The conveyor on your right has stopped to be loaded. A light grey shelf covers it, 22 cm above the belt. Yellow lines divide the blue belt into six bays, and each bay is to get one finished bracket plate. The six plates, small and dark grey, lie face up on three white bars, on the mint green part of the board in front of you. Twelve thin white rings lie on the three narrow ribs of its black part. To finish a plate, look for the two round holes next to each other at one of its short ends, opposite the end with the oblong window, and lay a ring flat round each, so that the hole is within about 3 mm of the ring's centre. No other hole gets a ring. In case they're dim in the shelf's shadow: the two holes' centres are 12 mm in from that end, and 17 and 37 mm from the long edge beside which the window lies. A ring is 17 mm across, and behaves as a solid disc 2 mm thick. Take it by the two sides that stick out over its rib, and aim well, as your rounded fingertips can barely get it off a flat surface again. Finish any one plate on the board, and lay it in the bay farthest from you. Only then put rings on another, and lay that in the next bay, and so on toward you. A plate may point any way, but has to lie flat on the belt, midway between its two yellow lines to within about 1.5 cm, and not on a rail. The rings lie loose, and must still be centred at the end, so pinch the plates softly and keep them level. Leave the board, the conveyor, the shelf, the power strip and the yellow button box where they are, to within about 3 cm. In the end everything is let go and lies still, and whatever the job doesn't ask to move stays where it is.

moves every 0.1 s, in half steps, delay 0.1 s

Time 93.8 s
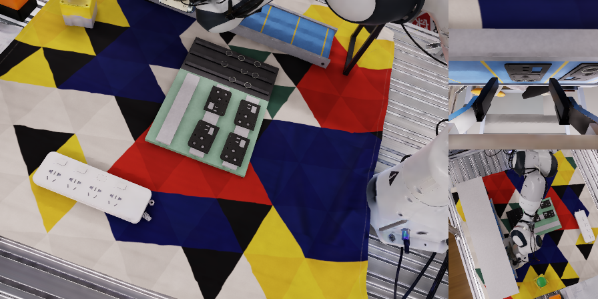C561 R507677463523567570405501531070e560563359

R496480498
R497458482500500500495
R499440466500500500495
R504438432500500500494
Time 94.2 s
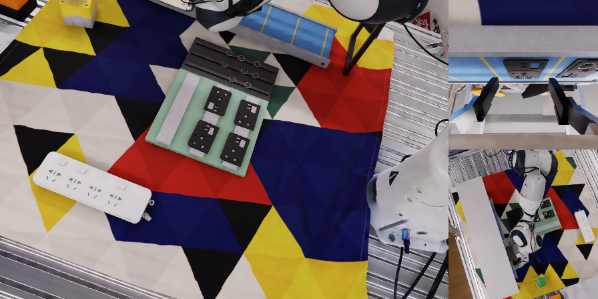C561 R506674462523567570405500531067e561561358

R509444406499500498494
R522462390498512504494
R534476389496524511494
R547490397490544523494
